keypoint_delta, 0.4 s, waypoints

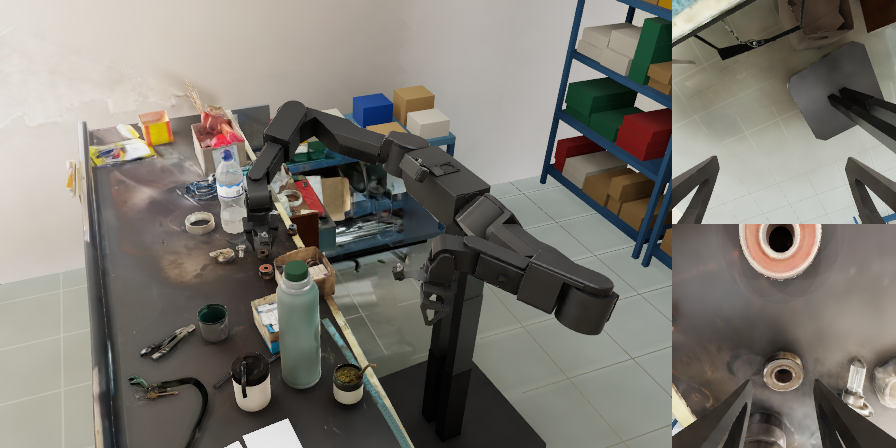R -218 1121 1521, 0 100 0, -98 0 -19, 47. L 223 1030 1152, -13 99 1, 10 0 99, 99. Base. Camera 1156, 0 56 83, 100 0 0

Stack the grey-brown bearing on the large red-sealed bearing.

R501521502506500504497501502 B500500500
